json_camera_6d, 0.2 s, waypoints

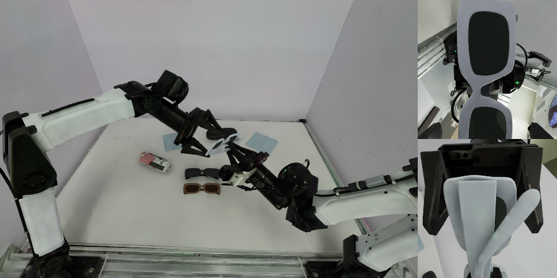R 59 26 553, -66 -66 36, 45 -74 -50, 11. L 10 11 531, 83 55 -6, 44 -72 -54, 76. Camera 679, 1 -76 -66
{"right": {"position": [0.059, 0.026, 0.553], "rotation": [-0.597, 0.170, -0.784, 0.453, -0.736, -0.504], "gripper": 0.011}, "left": {"position": [0.010, 0.011, 0.531], "rotation": [0.340, -0.422, 0.840, 0.436, -0.721, -0.539], "gripper": 0.076}}

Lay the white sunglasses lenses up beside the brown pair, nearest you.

{"right": {"position": [0.059, 0.026, 0.553], "rotation": [-0.596, 0.170, -0.784, 0.453, -0.736, -0.504], "gripper": 0.004}, "left": {"position": [0.019, 0.013, 0.530], "rotation": [0.319, -0.450, 0.834, 0.435, -0.712, -0.551], "gripper": 0.076}}
